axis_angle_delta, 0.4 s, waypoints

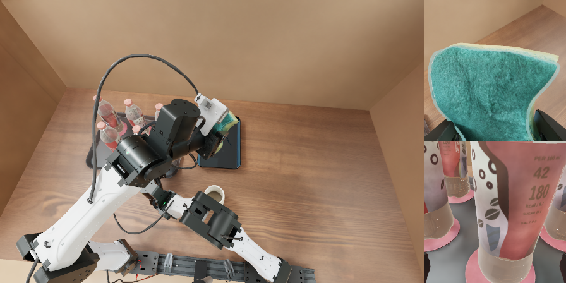R 362 259 77, 88 45 -17, 46 -89 4, 97. L 332 -16 407, 66 -53 -54, -63 -78 0, 55. Camera 26 -20 895, 48 2 -88, 8 -100 2

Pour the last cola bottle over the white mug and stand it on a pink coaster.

right position: -3.6 -3.7 4.1; rotation: 0.80 -0.21 -0.57 2.1; gripper: 9.8
left position: 3.2 -0.9 -7.2; rotation: 0.59 0.78 0.21 9.5; gripper: 3.0
